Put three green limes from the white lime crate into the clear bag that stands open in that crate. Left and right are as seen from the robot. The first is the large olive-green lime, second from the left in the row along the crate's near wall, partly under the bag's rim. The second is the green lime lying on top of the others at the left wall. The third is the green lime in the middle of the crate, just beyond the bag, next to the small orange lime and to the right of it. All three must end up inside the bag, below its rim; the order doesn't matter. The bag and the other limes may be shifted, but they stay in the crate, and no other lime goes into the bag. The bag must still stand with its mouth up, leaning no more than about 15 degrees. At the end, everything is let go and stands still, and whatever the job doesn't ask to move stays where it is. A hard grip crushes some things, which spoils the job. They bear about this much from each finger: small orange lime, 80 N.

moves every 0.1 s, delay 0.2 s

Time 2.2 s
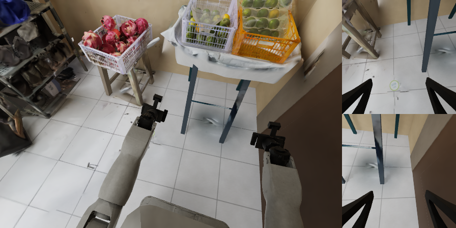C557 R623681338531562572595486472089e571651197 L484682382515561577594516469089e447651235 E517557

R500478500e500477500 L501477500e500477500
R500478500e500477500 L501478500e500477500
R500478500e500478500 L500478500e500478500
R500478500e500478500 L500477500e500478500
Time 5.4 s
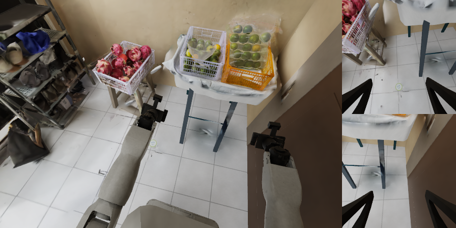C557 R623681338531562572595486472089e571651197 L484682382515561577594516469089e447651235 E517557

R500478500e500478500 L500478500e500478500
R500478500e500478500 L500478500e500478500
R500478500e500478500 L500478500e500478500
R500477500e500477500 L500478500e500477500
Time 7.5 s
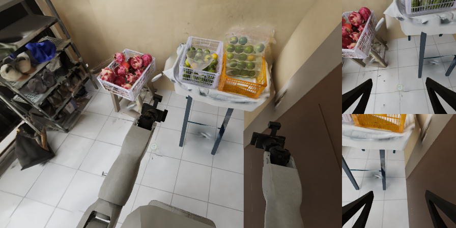C557 R623681338531563571595485472074e573650196 L484682382515562577594516469081e447651236 E517557

R467484509492482489488 L508493504497500498500
R459478512490476485500 L511491506496501497500
R457476512489473482500 L514490506495501497500
R450474514488467480500e576474524 L515488507494500497500
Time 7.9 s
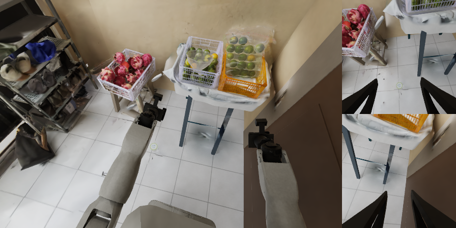C557 R609679341523568570596474494040e581649196 L485681383516564575594514469071e448651237 E517557

R444471516487463477500e556478535 L518487507493500496500
R440470517488458475500e559471547 L521487508493501495500
R433469519488456475500e559456557 L521486509493501495500
R432472517489453473500e556442562 L521486510492500495500
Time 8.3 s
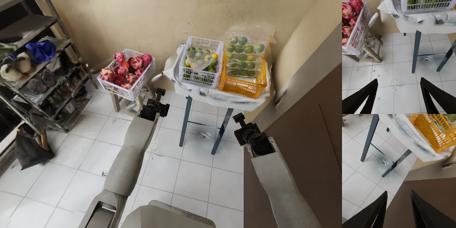C557 R588672346510575566580455539040e601642204 L491676385519570568594506467071e452649244 E517557

R438473517490450471500e552440568 L522485509490500495500
R444478517491449469500e546446570 L521481509490500496500e414463564
R449487514491449467500e539453570 L512482511488500498500e411463573
R451492511491446465500e533454570 L509483514485499498500e422460578
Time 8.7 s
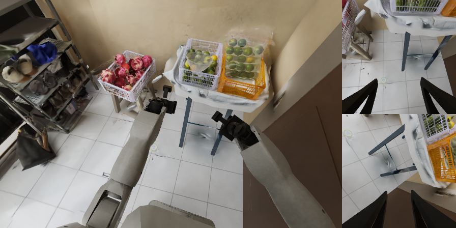C557 R570669350500578563555448565040e611637215 L502678387527574562594495466071e452649252 E517557

R454493510492444463500e528453570 L513483514483499498500e436458580
R459492511494441461500e524451570 L517483513482499497500e451458576
R462491512495438459500e520450570 L515481514482498497500e465459571
R466490513496437459500e515450569 L514480516484498497500e477462564
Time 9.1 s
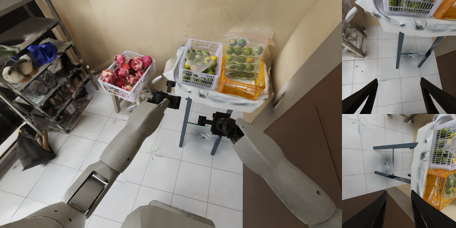C557 R555668352493582557513444582040e618629229 L508674389530578555593488466071e437643267 E517557

R467491513497436459500e510451567 L512479517486498498500e486466556
R470492512498438461500e505454562 L510479518489497498500e495472545
R471490512499440464500e501457558 L510480517492498497500e501479533
R475490512499447469500e498462550 L508485513496499498500
